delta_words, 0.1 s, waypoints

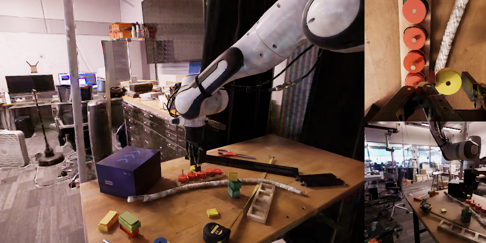R 38 379 744, 1 100 -2, 39 -2 -92, 36. Camera 469, -1 26 97, 100 3 0

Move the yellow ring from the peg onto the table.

R right 25 down 3 near 58 tipaway 1 cw 1 tipleft 1 close 35
